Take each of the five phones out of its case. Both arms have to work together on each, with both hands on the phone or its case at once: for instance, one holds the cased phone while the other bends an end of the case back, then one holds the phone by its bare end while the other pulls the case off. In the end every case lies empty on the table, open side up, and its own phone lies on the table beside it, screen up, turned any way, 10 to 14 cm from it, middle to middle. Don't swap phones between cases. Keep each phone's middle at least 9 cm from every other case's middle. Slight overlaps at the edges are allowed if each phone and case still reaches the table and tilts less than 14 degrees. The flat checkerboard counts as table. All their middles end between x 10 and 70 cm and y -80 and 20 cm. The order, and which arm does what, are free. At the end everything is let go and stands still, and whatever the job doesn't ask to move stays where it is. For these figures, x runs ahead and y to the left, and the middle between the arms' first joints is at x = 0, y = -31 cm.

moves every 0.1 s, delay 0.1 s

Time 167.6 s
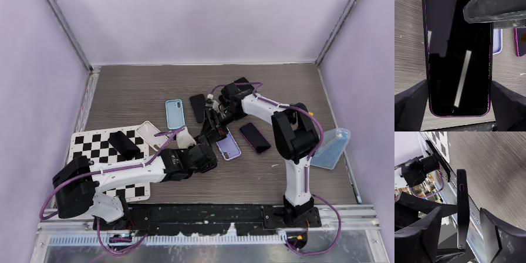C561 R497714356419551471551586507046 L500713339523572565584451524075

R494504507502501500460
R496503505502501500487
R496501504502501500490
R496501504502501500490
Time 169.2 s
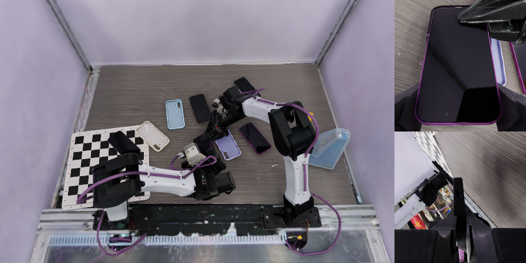C561 R498721361419554477558579480011 L503719342496542591583451526075

R493485489493499502490 L503501492488509498490
R493485489495498503490 L504502492488509498490
R493485489497496504490 L503501491485512497490
R493485490500495504490 L502502491486512497490
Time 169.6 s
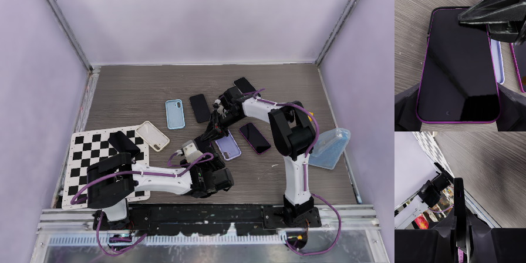C561 R498721361419554477558578477011 L502718342500549587583451527075

R493485490503494504490 L502502491486512496490
R493484491505492505490 L502500491486513496490
R494484492507492506490 L502500492486513496490
R494483493508491506490 L502499493486513496490
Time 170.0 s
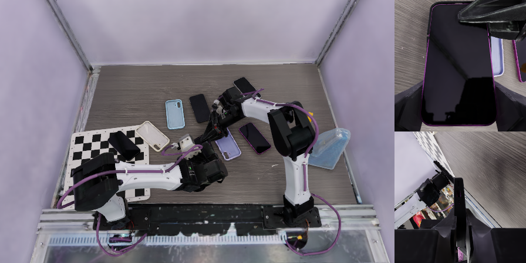C561 R497721360419554476558578479011 L501716341507559580583451528075

R494484493507492505490 L503501493490511498490
R495484494506493504490 L504502493495509499490
R497486494505494503490 L505503493498507500490
R498487494504495503490 L505503494500507500490
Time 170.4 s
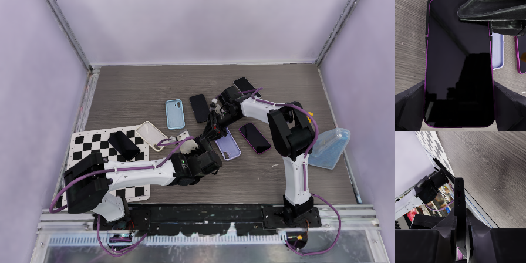C561 R496720360419553475557580483011 L500716341513566574582451529075

R498487495504495503490 L505503494500507500490
R498488495503496503490 L505502494500506501490
R498489496502497502490 L505502495500506501490
R499490496 L504502495500506501490
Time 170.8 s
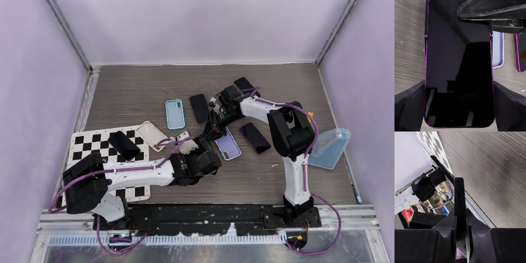C561 R496719359419553475556582489011 L501716341515566574582451528075

R498492497 L504503496500505501490
R498494497 L503503496499504501490
R498496498497501501490 L503504496499503501490
R498497498497501501490 L503503496
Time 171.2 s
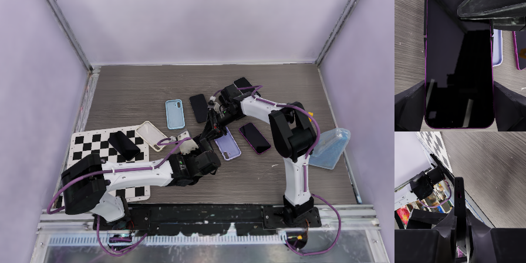C561 R496717359419553475556582492011 L501715340516565574583450526075

R498498498497501501490 L502503497
R498498498497501501490 L502503497
R498498498497501500490 L502503497
R498499498497501500490 L502503497
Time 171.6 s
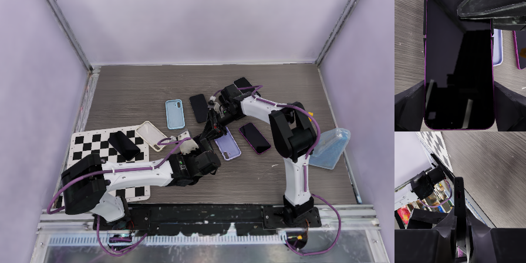C561 R496717359419552475556582491011 L501715340516565574583451525075

R498499498497501500490 L502503497
R499499498 L502503497
R499499498 L502503497
R499499498 L502503497
